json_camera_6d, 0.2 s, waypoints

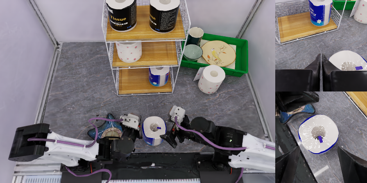R 118 150 814, -76 -17 63, 50 -76 41, 76. L 6 110 848, 35 -78 53, 94 26 -24, 0. Camera 956, -3 -49 -87
{"right": {"position": [0.118, 0.150, 0.814], "rotation": [-0.409, -0.625, -0.665, 0.501, -0.763, 0.409], "gripper": 0.076}, "left": {"position": [0.006, 0.110, 0.848], "rotation": [-0.049, -0.577, -0.815, 0.936, 0.258, -0.239], "gripper": 0.000}}

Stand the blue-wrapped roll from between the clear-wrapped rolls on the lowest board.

{"right": {"position": [0.118, 0.153, 0.816], "rotation": [-0.416, -0.621, -0.664, 0.495, -0.767, 0.408], "gripper": 0.076}, "left": {"position": [0.004, 0.116, 0.855], "rotation": [-0.014, -0.578, -0.816, 0.941, 0.268, -0.206], "gripper": 0.000}}
